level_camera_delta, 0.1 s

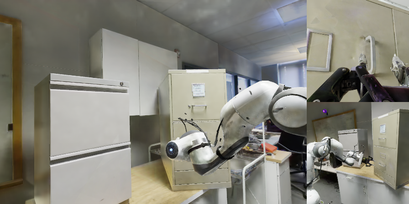R 261 283 939, 55 30 78, 2 93 -37, 40. Camera 531, 0 -4 100, 100 3 0

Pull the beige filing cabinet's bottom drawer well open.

R500501503500500500499
